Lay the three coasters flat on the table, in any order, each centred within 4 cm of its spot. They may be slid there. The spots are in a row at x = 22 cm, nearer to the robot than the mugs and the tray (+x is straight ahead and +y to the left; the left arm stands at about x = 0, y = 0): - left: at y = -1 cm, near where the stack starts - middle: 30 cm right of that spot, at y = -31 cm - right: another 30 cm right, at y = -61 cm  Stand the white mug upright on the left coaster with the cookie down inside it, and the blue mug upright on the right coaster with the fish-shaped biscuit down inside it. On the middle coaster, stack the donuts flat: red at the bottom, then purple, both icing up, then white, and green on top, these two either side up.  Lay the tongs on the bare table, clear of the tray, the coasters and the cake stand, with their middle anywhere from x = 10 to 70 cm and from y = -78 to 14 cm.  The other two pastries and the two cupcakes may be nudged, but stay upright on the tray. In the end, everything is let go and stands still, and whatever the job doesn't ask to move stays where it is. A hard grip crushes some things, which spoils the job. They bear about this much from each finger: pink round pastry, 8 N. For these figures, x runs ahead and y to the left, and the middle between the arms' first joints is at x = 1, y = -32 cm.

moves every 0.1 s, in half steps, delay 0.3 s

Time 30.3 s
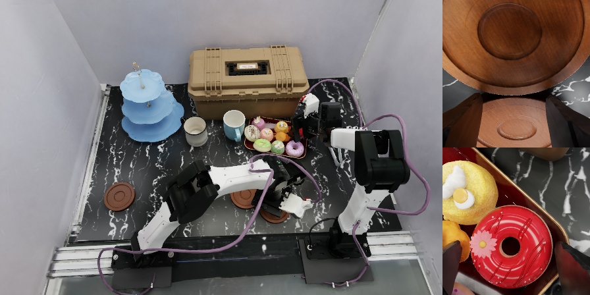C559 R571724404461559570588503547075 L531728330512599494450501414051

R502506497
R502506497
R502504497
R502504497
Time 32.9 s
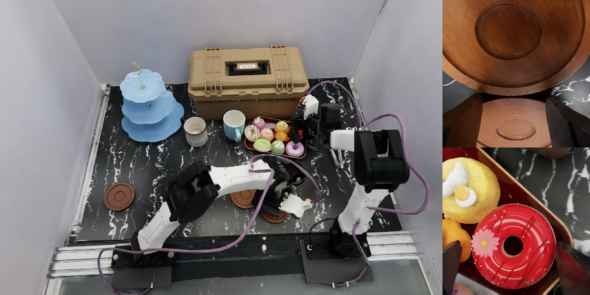C559 R571725404460559571588503547075 L530729330511599494450501414051

R500496504
R500494504
R500496504
R500496504
R500496504
R500494504
R500494504
R500494504
R500494504
R500494504
R500494504
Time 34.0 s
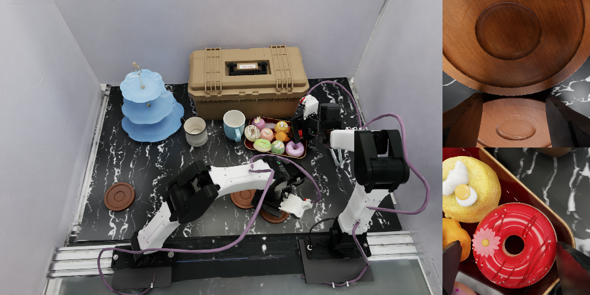C559 R571725403461560570588503547075 L530729330511599494450501414051

R500494504
R500494504
R500496504
R500494504
R500496504
R500496504
R500494504
R500496504
R500496504
R500496504
R500494504
R500496504
R500496504
R498496503
R498496503503500499470 L500498500500500500537
R499498502502500501470 L500500500500500500537
R497498501502498501478 L500500500500500500528
R496498500502498501488
R497500498502498501488
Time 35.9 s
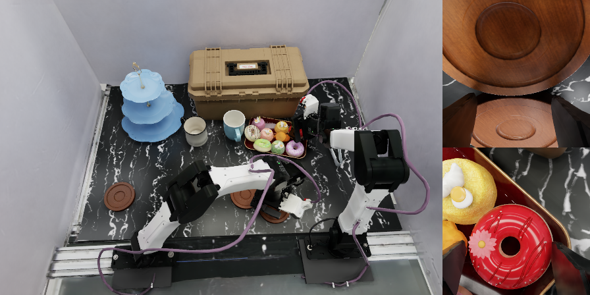C559 R571725404462559571589502546063 L530729330511599494450501414073

R497500498502498501488
R497500498
R497472493 L500504500
R496444491 L499510502
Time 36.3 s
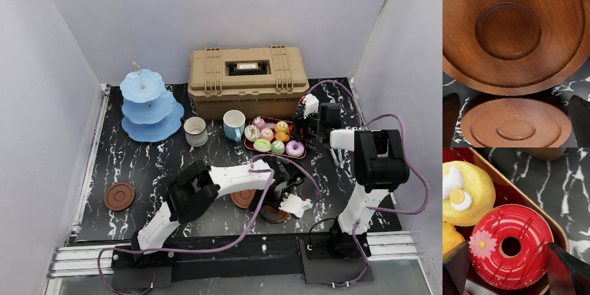C559 R571725404462559572589501546059 L530729330511599494450501414088

R497440489 L499512502
R497414486 L499514502
R495406481 L502518504
R496432476 L503516502
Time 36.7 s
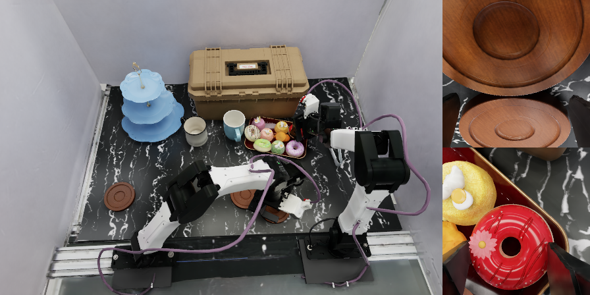C559 R571723404462559571589501546059 L530729330511599494450500414088

R496458479495498501490 L503512502
R497486482492498502490 L506508501
R496504484490498501490 L494504510
R497500486492498502490 L480500518
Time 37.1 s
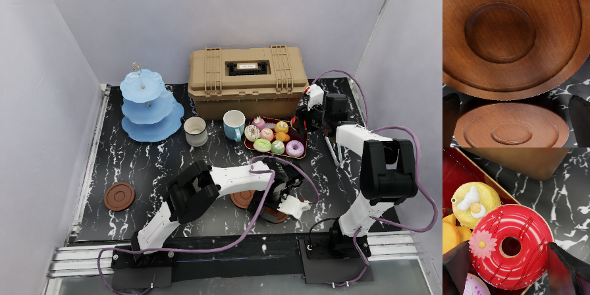C559 R571710404462556574589499546059 L529731330510599494450500414088

R496496491495498501490 L469500524
R495494492 L466492533
R497494493 L472490530
R496492495 L472492527
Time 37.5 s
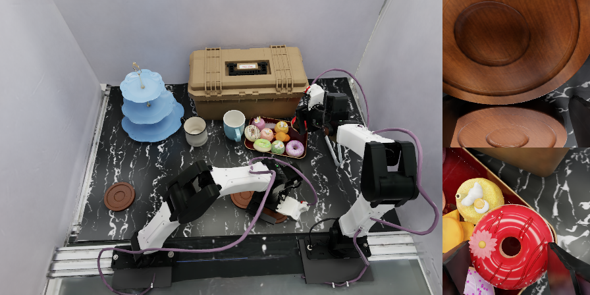C559 R571710403462558572589501546059 L527732330509599494450499414088

R498494496 L475492522
R498492499 L474492519
R499492502 L478492517
R501494503 L482492517
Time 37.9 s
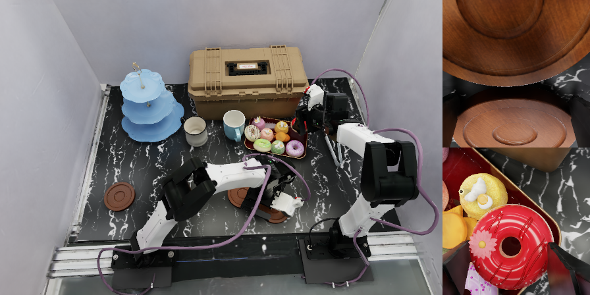C559 R571711402461559571589502546059 L524732333510599494450500413088

R501496503 L482492517
L480494518
L477494519
L480494518
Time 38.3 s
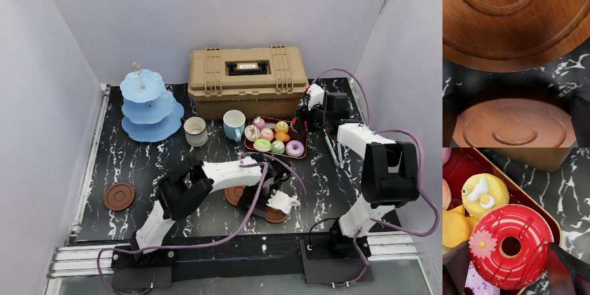C559 R571710401461559571588502547059 L521732334510599494450500413089

L485494514
L491494511
L492494509
L493494508
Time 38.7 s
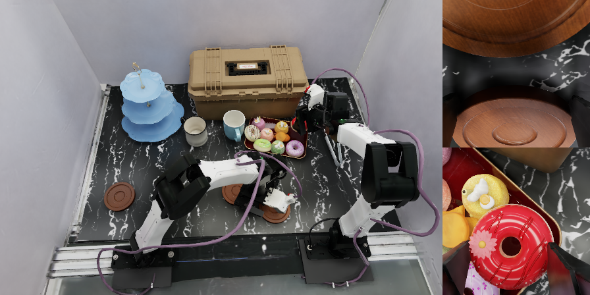C559 R571710402461559571588502547059 L519732336510599494450500413089

L492494509
L493494508
L497494505
L501494503
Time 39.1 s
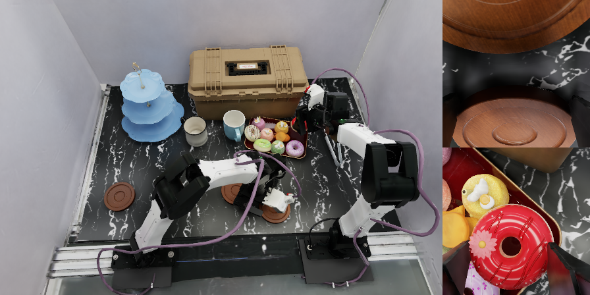C559 R571710402461559571588502547059 L518732336510599494450500413089

L501494503
L502494501
L502494501
L503494502
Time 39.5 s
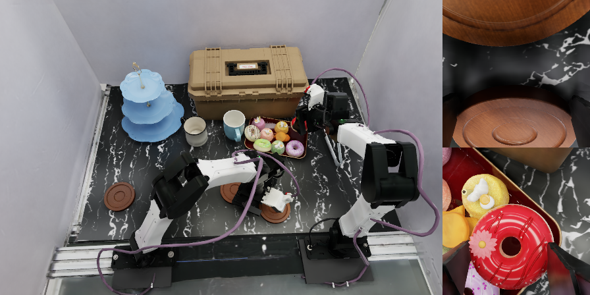C559 R571709402461559571588502547059 L517732337510599494450500414089

L503494502
L503494502
L504496500
L505496499
L505496499
L505496499
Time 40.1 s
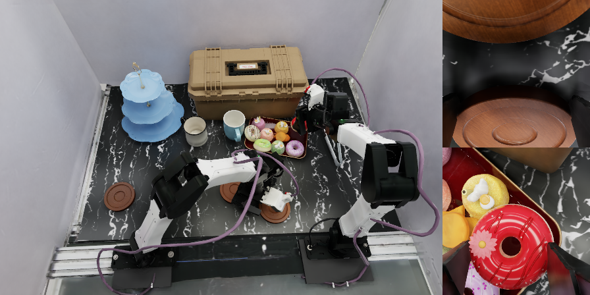C559 R571709402461559571588502547059 L517732337510599494450500414089

L503496499
L503496499
L503496499
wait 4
L509474494
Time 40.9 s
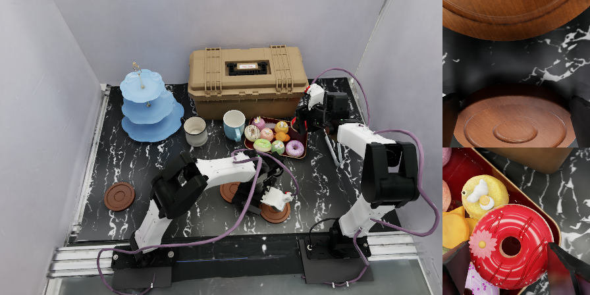C559 R571709402461559571588502547059 L517732337511599494450500414089

L515450490
L491434492501496498470
L463426496501490498470
L445440495500488500478
L421468492497482505500
L403500495495478509500
L389518494494476510500
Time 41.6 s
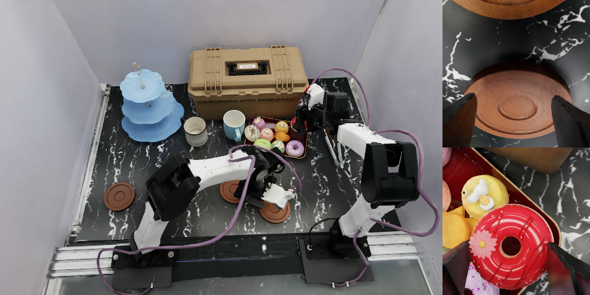C559 R571709402461559571588502547059 L517723337514599496450504414060

L418514497496480507500
L429506502499482502500
L432504504500482500500
L413510501499478502500
